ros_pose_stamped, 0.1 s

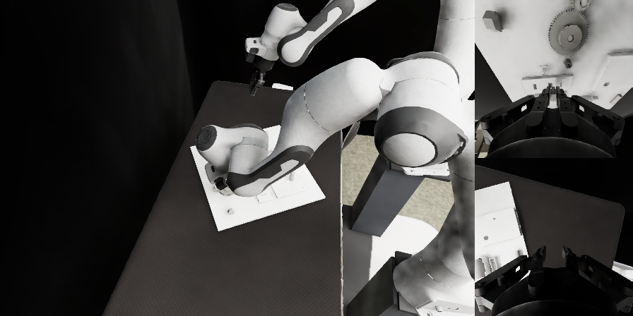R 626 -319 148, 29 10 -95, 32 -95 0, 33. L 527 58 60, -31 -36 -88, 57 -81 13, 11. Camera 407 676 890, 18 -63 -75, -96 -27 0
right_pose: {position: {x: 0.6258, y: -0.3194, z: 0.1483}, orientation: {x: -0.975, y: -0.161, z: -0.155, w: 0.025}}
right_gripper: {position: 0.0325}
left_pose: {position: {x: 0.5266, y: 0.0584, z: 0.0603}, orientation: {x: 0.928, y: 0.278, z: -0.210, w: 0.134}}
left_gripper: {position: 0.0113}

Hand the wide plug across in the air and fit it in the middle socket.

right_pose: {position: {x: 0.6256, y: -0.3194, z: 0.1483}, orientation: {x: -0.975, y: -0.161, z: -0.154, w: 0.025}}
right_gripper: {position: 0.0322}
left_pose: {position: {x: 0.5265, y: 0.0585, z: 0.0540}, orientation: {x: 0.928, y: 0.278, z: -0.210, w: 0.134}}
left_gripper: {position: 0.0000}
